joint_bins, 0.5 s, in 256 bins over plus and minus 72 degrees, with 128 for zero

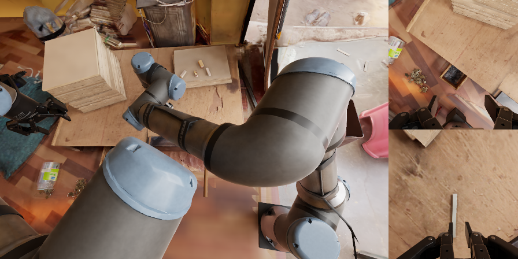R joints -29 -127 -81 -62 90 93, 453 247 65, 0 0 -100, -52 -85 0, 24. L joints -22 -63 -118 -88 90 24, 235 538 278, 0 0 -100, 70 -72 1, 80. Camera 81 -4 767, 36 11 -93, 13 -99 -7

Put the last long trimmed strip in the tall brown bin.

128 128 128 128 128 128 69 119 124 136 124 128 123 255
